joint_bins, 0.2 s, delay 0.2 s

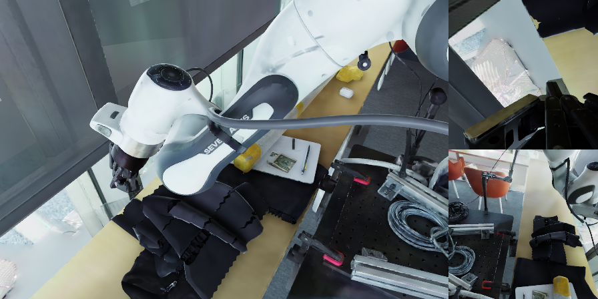R joints 18 49 4 -88 -4 168 -41, 761 309 195, 44 21 -87, -83 45 -32, 0. Camera 298 551 747, 40 -60 -69, -83 -55 0

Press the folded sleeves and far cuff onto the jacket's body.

129 128 127 127 127 129 129 0
